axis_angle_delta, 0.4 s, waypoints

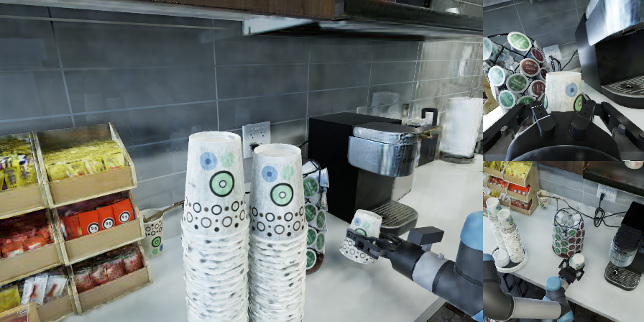R 525 -78 96, 100 -5 -1, -5 -97 -25, 71. Camera 147 505 503, 81 -50 -31, -53 -85 -3

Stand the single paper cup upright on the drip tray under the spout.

position: 0.2 -7.1 2.4; rotation: 0.99 -0.11 -0.13 53.7; gripper: 7.1
